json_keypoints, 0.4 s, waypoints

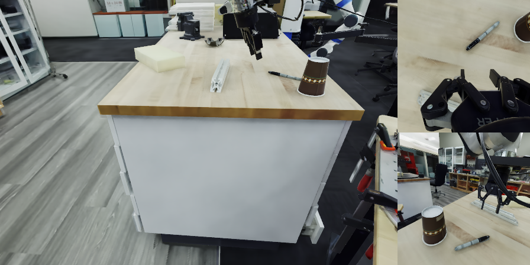R 587 -199 85, -27 -24 -93, -67 74 1, 58. Camera 276 635 332, 47 -67 -57, -83 -56 -2
{"arm": {"points": [619.5, -171.0, 196.7, 612.8, -228.2, 84.4, 560.4, -170.6, 85.3]}}

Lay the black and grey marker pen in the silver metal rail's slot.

{"arm": {"points": [545.6, -237.2, 196.4, 522.5, -278.1, 79.2, 515.4, -200.3, 79.5]}}
